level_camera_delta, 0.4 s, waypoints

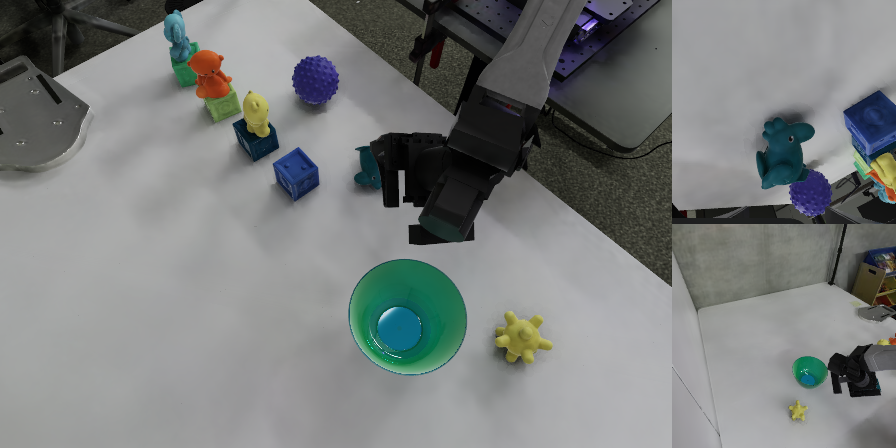R 83 539 404, -45 78 43, -89 -38 -25, 65. Camera 627, -1 89 45, 100 1 0

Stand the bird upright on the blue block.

R500507499502499501502
